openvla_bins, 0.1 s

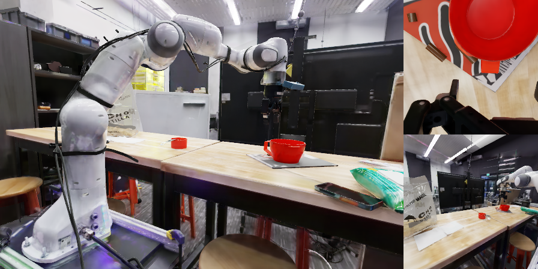R 303 -47 912, -2 99 16, -69 11 -72, 89. Camera 227, 3 -99 -14

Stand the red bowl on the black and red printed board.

128 128 128 128 128 129 254
